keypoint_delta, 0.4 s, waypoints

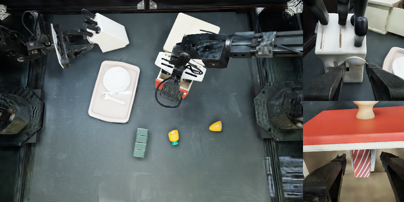R 94 650 231, 1 100 0, -92 1 38, 46. L -214 622 347, 95 13 28, 28 -1 -96, 27. Camera 701, 1 98 21, 100 -1 0

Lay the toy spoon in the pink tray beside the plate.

R500479500495500501503500498 L500500500492500526508500473
